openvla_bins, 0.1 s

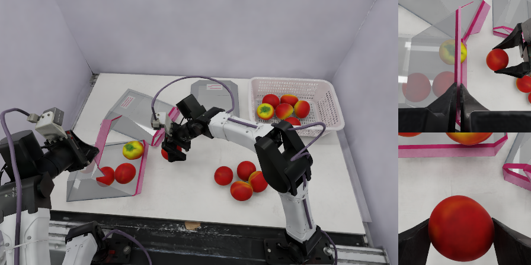R -100 63 867, -74 41 53, 1 -78 62, 71. L -296 47 682, 22 -43 87, 91 -23 -34, 3. Camera 838, -3 -57 -82

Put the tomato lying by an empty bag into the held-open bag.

126 128 126 128 127 129 98 128 128 128 128 128 128 0
